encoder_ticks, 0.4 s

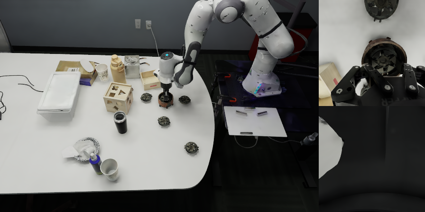R joints 0 45 0 -122 -5 168 1, 532 6 54, 0 0 -100, -3 100 0, 58. Camera 533 977 1140, 3 -64 -77, -100 -4 0
2049,2565,2042,659,1995,3957,2061,58

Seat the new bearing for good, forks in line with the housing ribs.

2049,2569,2042,661,1995,3958,2061,23
